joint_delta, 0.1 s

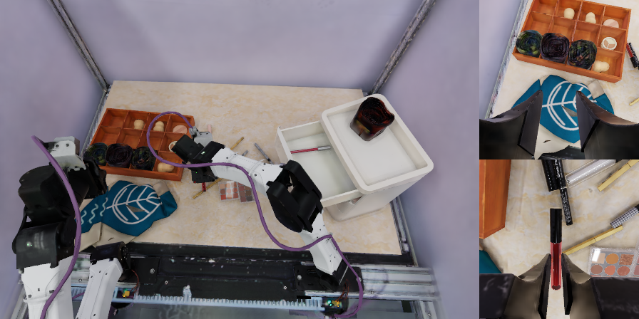R joints 56 125 103 -43 17 43, 296 95 54, 43 16 -89, 18 -98 -9, 12. L joints 13 29 52 -47 3 1, 198 346 261, 89 16 -43, 17 -99 0, 40. Camera -107 -40 894, 50 1 -87, 4 -100 1

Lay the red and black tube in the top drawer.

R498315434406540657488 L500500500500500500499
